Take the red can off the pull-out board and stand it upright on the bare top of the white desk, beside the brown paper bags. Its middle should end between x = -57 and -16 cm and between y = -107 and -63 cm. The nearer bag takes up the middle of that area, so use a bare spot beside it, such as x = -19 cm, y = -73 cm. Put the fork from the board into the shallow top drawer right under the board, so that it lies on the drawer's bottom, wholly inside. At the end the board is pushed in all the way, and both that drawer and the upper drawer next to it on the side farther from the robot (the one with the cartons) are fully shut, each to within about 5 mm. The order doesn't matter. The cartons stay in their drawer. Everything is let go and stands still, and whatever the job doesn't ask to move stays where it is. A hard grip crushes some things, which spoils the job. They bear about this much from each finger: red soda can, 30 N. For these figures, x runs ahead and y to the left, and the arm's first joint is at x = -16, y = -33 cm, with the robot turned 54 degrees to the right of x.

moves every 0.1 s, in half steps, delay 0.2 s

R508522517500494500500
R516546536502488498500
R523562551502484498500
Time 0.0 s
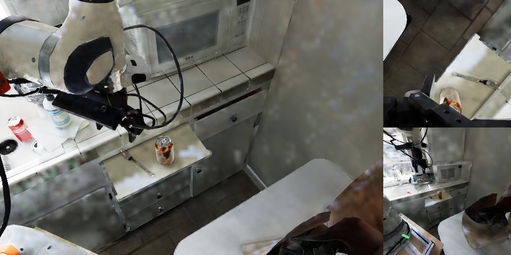C551 R456648363492600495408494539088e418586256

R528574559502480496500
R531578562502478496500
R531574562502478496500
R531572562502478496500
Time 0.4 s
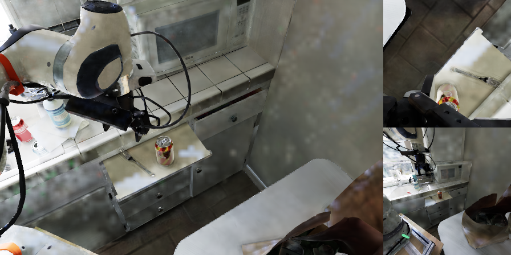C551 R459657369493600495406495533088e420584260

R531572562504478496500
R532568560504478496500
R531570562504478496500
R531572562504478496500
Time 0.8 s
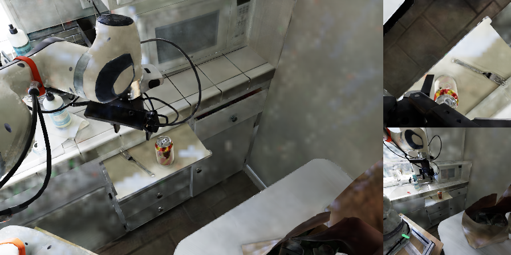C551 R462668377494600496403496523088e424581269

R531570562504478496500
R531572562502478496500
R533572564502478496500
R533568564502478496500
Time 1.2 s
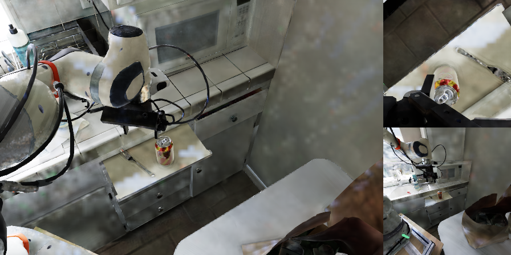C551 R466678385496600497401496513088e428579279

R535568568504478496500
R536566570504478496500
R535562568502478496500
R528544555502484496500
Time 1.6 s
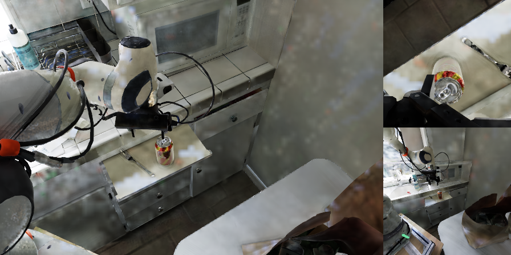C551 R470689393497600498400497504088e432578290

R527536549502486496500
R523530545502486496500
R524524541502488496500
R522522539502488496500
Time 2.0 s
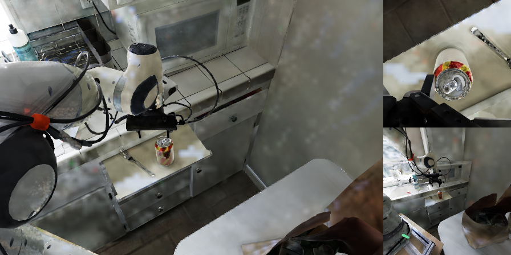C551 R472698399498600498400498496088e435579299

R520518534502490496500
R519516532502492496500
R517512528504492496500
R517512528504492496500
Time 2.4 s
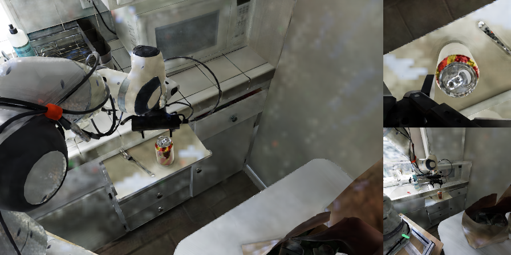C551 R474702402498600499400498492088e437580304

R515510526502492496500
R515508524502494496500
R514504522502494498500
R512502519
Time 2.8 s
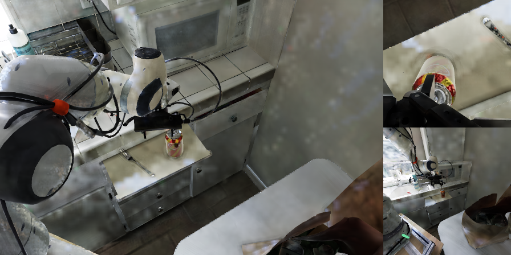C551 R475704404499600499400499490088e438580307

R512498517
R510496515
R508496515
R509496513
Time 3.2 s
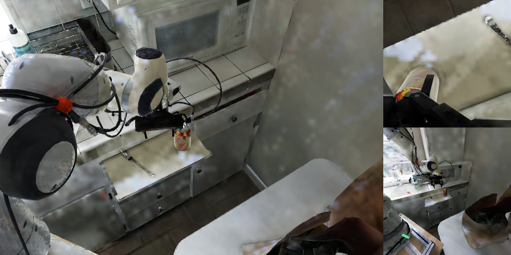C551 R475705405499600499401499489088e438581309

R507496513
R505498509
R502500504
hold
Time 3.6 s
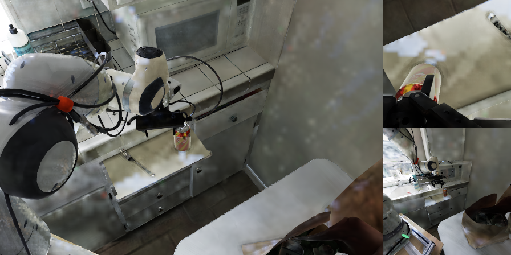C551 R476704406500600500401500488088e439581309

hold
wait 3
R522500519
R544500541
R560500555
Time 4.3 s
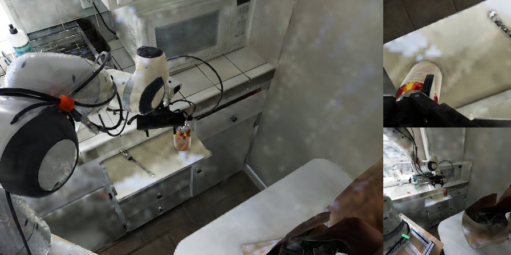C551 R476704407500600500401500488088e439581310

R553504550
R547506545
R540506539
R534502534
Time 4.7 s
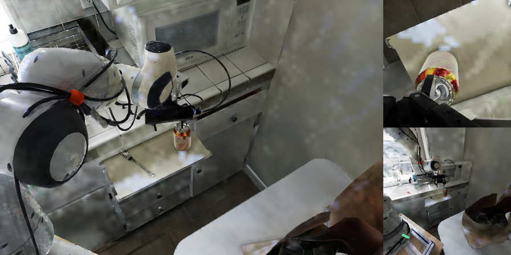C551 R484704414501600502401502487088e441583315

R529500527496502504500
R524500523495502506500
R518500516495502506500
R515498512497502506500
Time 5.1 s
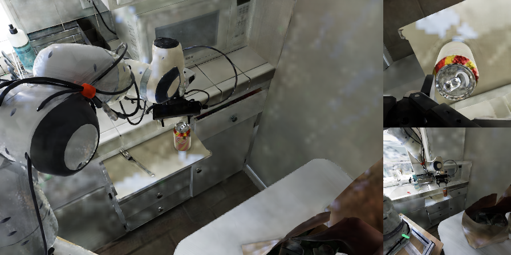C551 R489704419503600502401503487088e443585321

R513498509497502506500
R511498509497502506500
R511498509497502506500
R506498505495502508500
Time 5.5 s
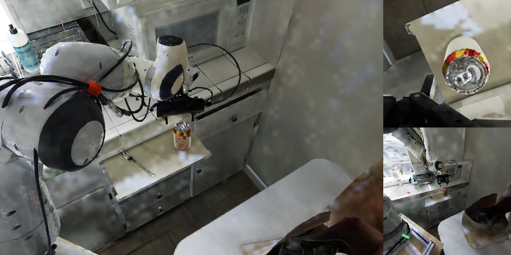C551 R492705422503600502401503487088e444587323

R502498500495502508500
R498498498497502508500
R498498498497502506500
R496498496497502506500
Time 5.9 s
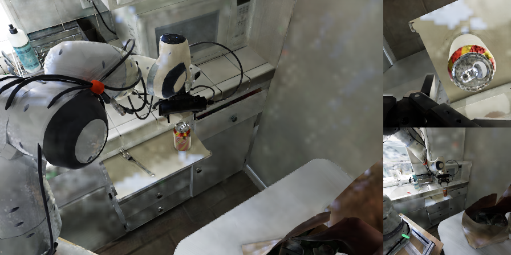C551 R494705423503600501401503487088e445588325

R496498496497502506500
R496498496497502506500
R496498498
hold
